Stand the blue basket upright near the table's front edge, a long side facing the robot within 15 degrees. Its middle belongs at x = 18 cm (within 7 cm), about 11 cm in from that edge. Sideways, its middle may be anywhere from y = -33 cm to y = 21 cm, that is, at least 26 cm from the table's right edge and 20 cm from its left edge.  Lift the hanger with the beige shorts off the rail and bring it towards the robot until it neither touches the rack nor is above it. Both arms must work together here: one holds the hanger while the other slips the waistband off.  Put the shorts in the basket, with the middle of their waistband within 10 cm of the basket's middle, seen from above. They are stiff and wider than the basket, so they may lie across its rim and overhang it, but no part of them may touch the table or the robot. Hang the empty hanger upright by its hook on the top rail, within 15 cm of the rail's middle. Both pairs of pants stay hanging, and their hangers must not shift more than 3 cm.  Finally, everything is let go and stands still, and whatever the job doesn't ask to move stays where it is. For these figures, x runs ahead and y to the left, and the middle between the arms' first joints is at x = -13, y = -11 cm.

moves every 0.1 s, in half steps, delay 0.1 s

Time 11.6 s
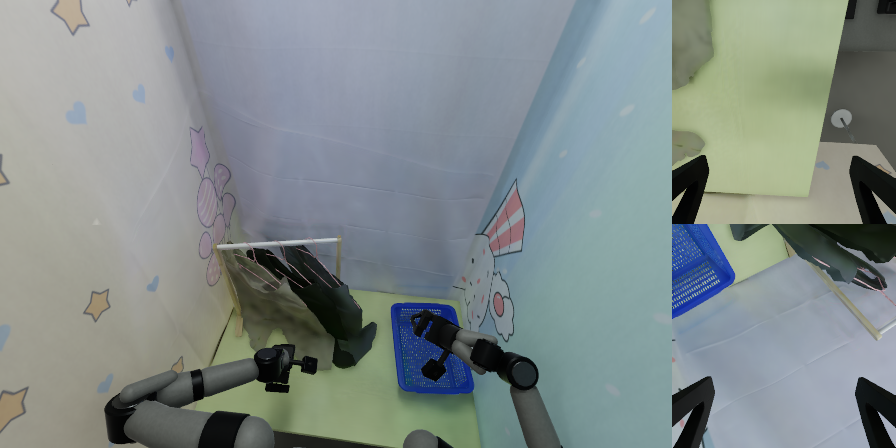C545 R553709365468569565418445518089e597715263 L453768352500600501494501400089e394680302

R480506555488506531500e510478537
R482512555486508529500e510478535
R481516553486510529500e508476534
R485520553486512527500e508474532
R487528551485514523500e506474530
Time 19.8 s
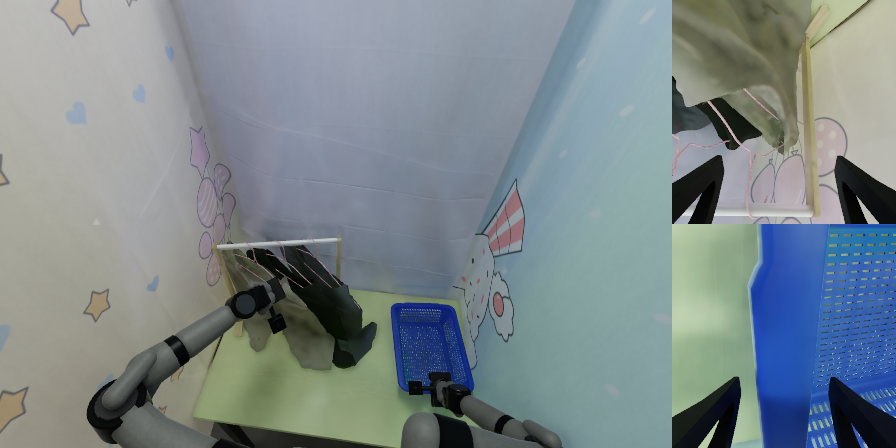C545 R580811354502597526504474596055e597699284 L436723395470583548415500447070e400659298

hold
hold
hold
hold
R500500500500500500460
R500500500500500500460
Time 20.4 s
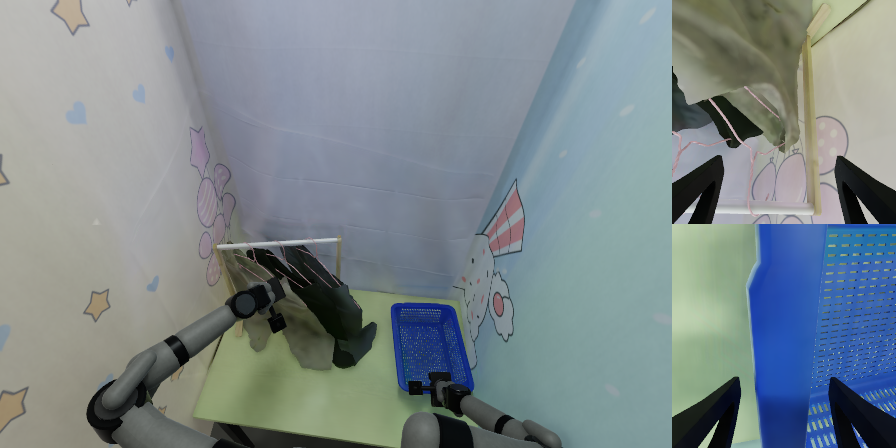C545 R580811354502597526504474596049e597699284 L436722395470582548415500447070e400659298

R500500500500500500460
R500500500500500500479
R500500498498500500483
R500500498498500500483
R500500498498500500483
R496484474 L502502506500498500500
R493468448498496500490 L503502512500496500500
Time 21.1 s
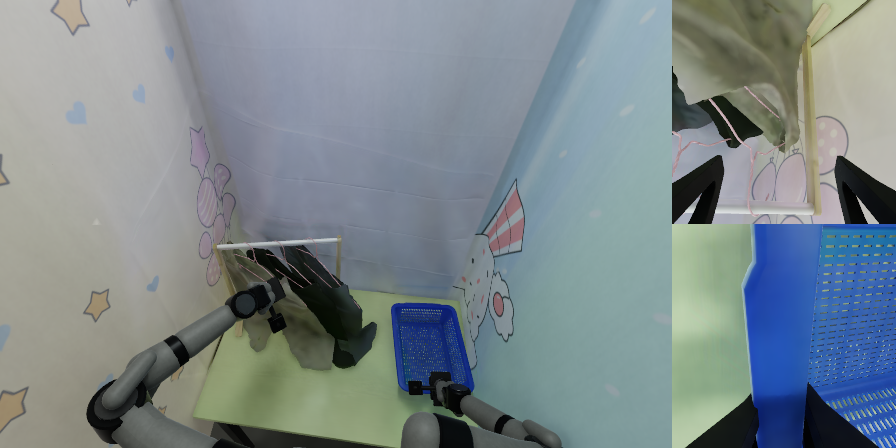C545 R580811354501596526503474596018e597698284 L436722395470582548415500447070e400659298

R492462436500494500490 L505502512500494500500
R506466441504494498490 L505504510498494500500
R510470441504492498490 L503508508496492502500
R506472441506488500490 L503508510498492500500
R506478437504486500490 L505508510498492500494
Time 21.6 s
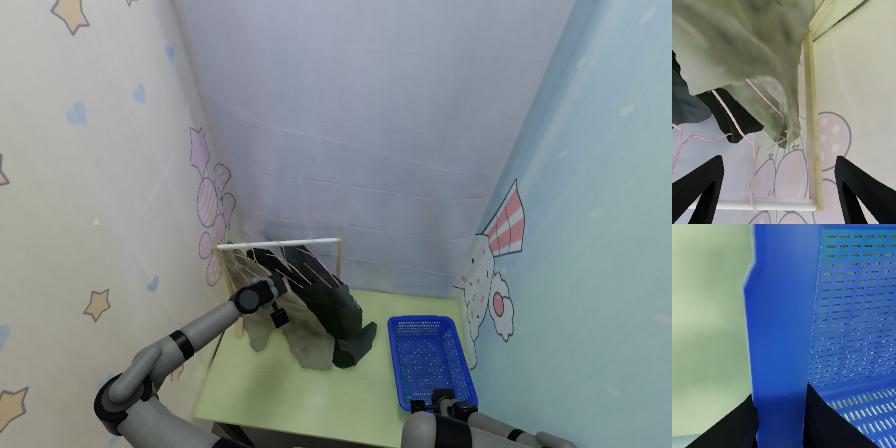C545 R578806337499597524498476597018e598688277 L437722399468582548416500445070e402660302

R508482433504484498490 L503510510498492500494
R506486441504486498490 L503508508498492500500
R505490448502478500490 L505510510498492500500
R505490454502470500490 L503508514498490500500
R510492463504464500490 L505508514498490500500
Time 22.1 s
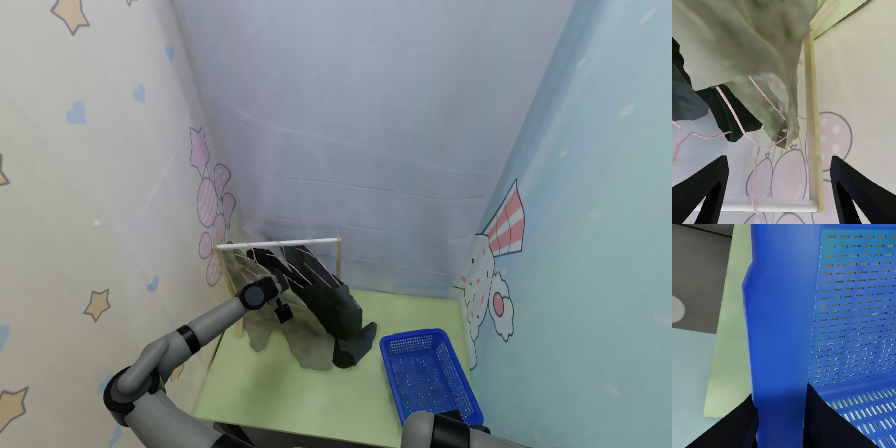C545 R578804320494597524478476594018e597679272 L438722403466581547420500440064e404661306

R514492469504464500490 L507510514498490500500
R512496469502462500490 L507510514498490500494
R508496469502462500490 L505510514498490500494
R505496478502462500490 L505510514498490500495
R501496482502462502490 L505508514498490500500
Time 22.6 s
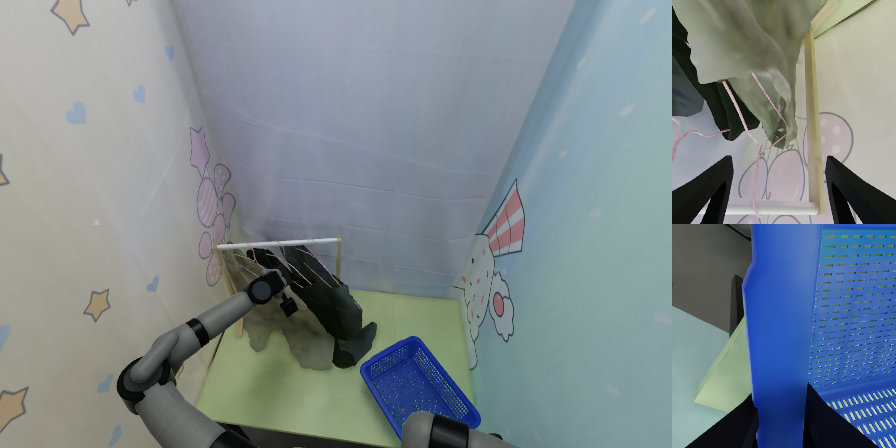C545 R580803313487597521450475583018e597676270 L439723406463581545424500436058e406663310

R488496499502462502490 L507510514496490500500
R479494519504462502490 L507510514496490500500
R466492538504460500490 L507510514498490500500
R451494547502460500490 L507510512498490500500
R447496552502460500490 L505508514498490500494
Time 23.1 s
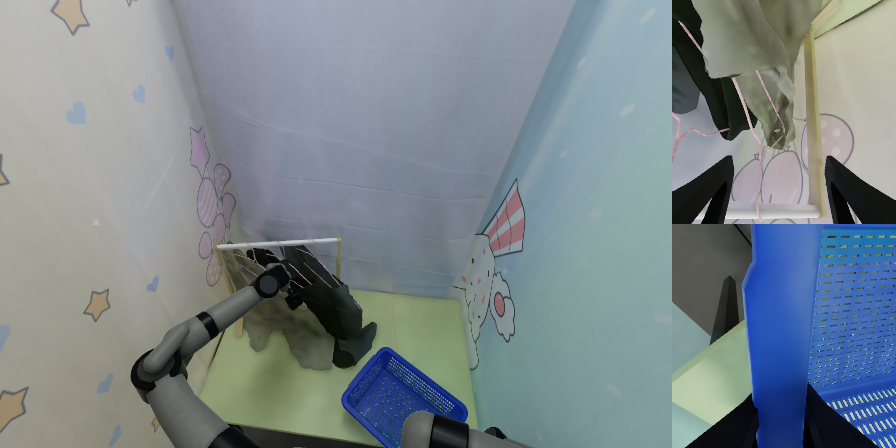C545 R575803315479597515424474559018e597678272 L441724411460582541429500430057e410665316

R449498549502460498490 L505508516498490500494
R449498547500460498490 L505508514498490500494e523498519
R451498549500460498490 L505510514498490500500e525496516
R443498550502466498490 L507506514498492500500
R439498544502470496490 L511506513500492500500
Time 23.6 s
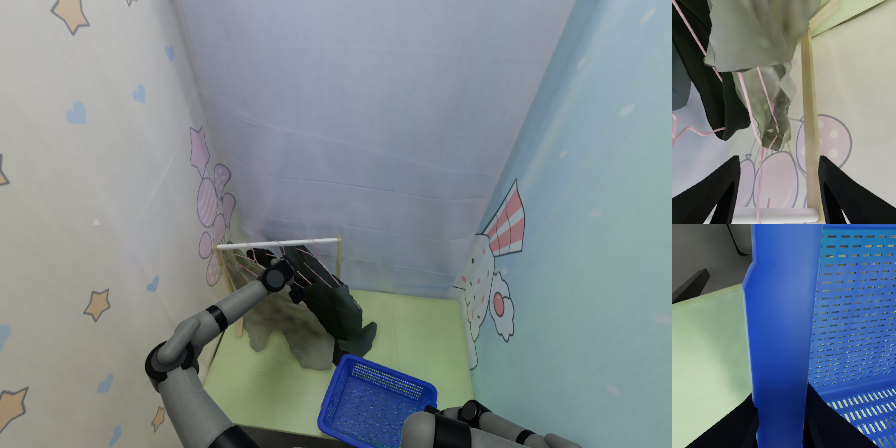C545 R561803326474596508409473530018e598686277 L441726416456582538434499425049e414666320

R460498527500480496490 L509504507500494498500
R452498525502488498490 L504506504498494500500
R444498526502490496490 L500508506496492500500
R430498527502490498490 L502510506496492500500e523494513
R418492527502490502490 L505508508498494500495e523492509
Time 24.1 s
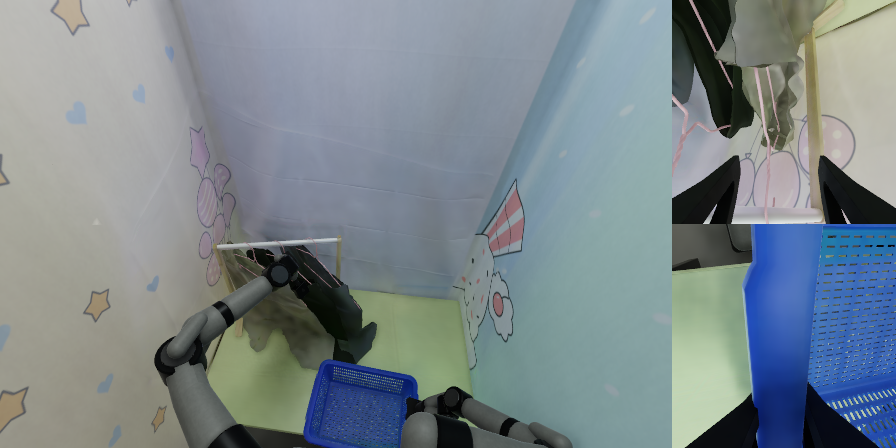C545 R551804330475597505405474520018e597692282 L442726418455582536437500422049e417667323

R421494525502494500490 L505504508500496500495
R421494525502494498490 L507502512502496498500
R443494520 L503502508
R443494518500496500490 L501502508
R439496518500496498490 L497506508
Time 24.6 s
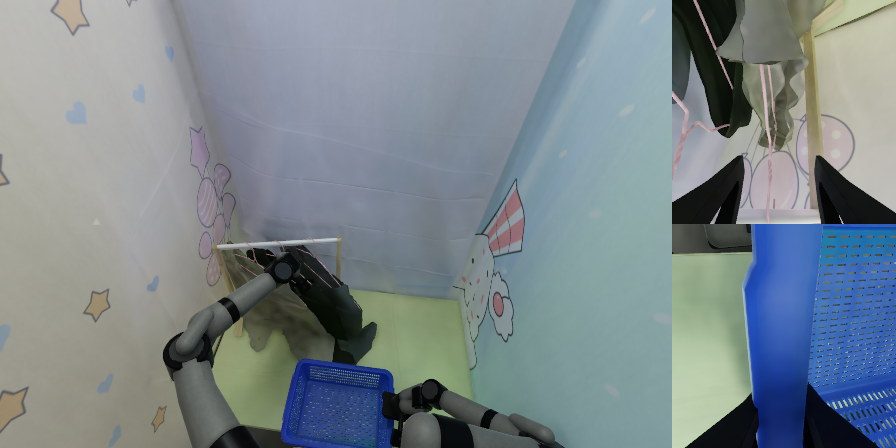C545 R534804335474596503405473514018e595701287 L442726420454582535439500421044e420666324

R423496523502494498490 L497508510e514496507
R441494518 L498508506e516494505
R445496514500498500490 L500506504
R441500516500498498490 L501504508
R423500519500494498490 L497506510
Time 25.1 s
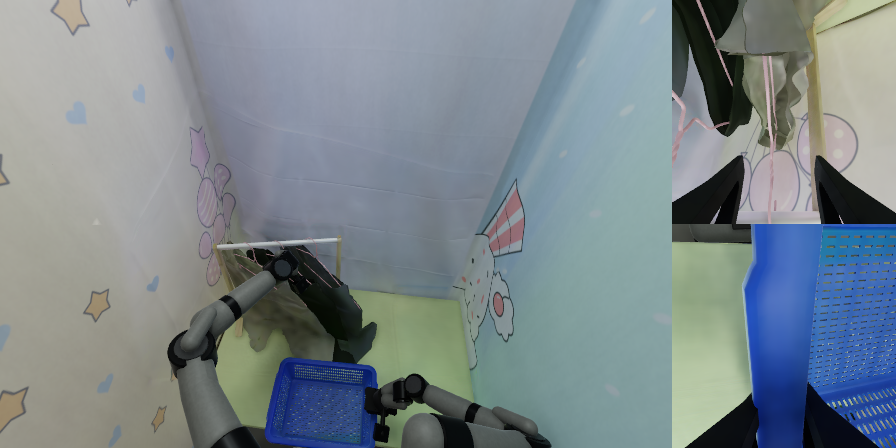C545 R520804339474596503404474510018e592708293 L440727423453581535440500420044e422666325

R439496510 L498504506
R443500510 L498508506
R443506512498498498490 L497508508
R423508515 L495508510
R440500506 L498506506
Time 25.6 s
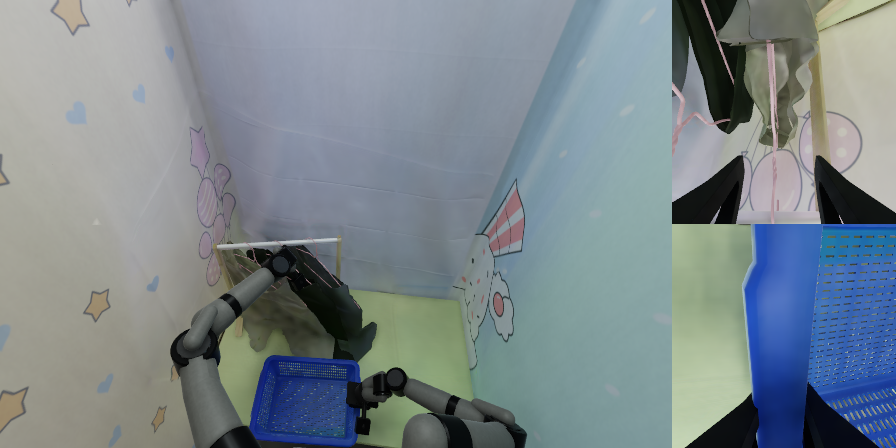C545 R506805343474597503404474507018e585717299 L439726425454582535440500420044e423666326

R450504503 L498508506e512498505
R460512505 L499506508e514498505
R456514507 L498506506
R458506505 L502504504
R468504504 L500506504
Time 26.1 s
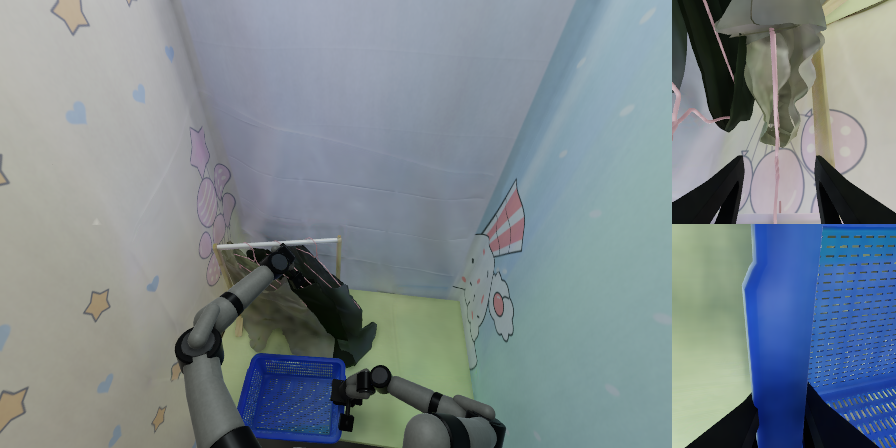C545 R494807346473596503404473507018e578724304 L437727427453581535440500420044e424666327

R480508503 L498506504
R486512501 L500506506
R488510501 L500508504
R488508499 L500506504
R490506501 L500506504
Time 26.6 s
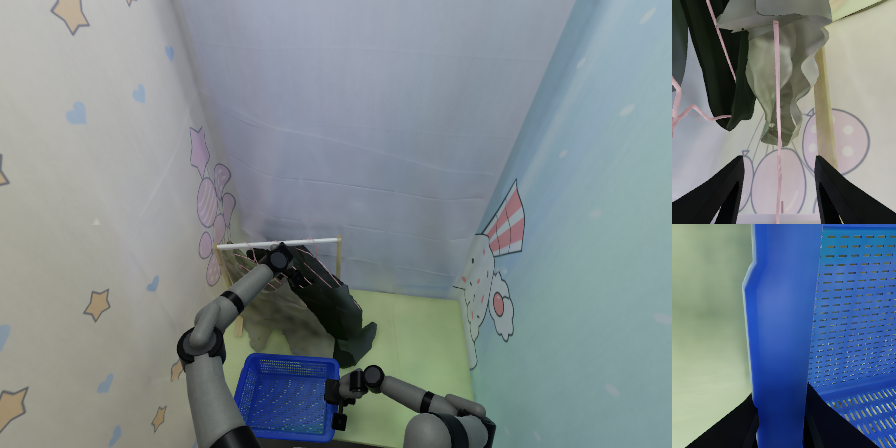C545 R490810347472596503404472507018e575727305 L436727428454582535440500420044e425667328

R492506499 L500506504
R492506501 L500508502
R492506501 L500506502
R494502498 L502506502
L502504500
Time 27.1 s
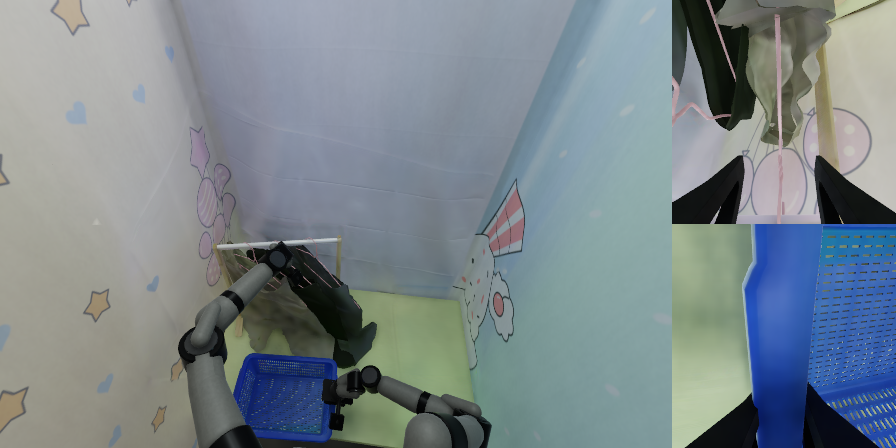C545 R488811347472596503404472507018e573729306 L436727429454582535440500420044e426667328

L504506500
L502506498
L502506500
L502506500
L502504500
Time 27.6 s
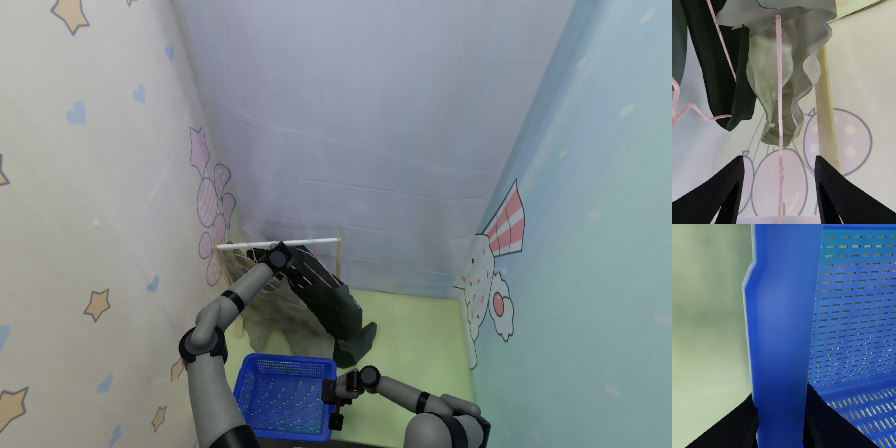C545 R487811347473596503404473507018e573729306 L436727429454582535440500420044e426667328

hold
hold
hold
R500500498500498498540
R500500500500498498540
R502502498500498500535
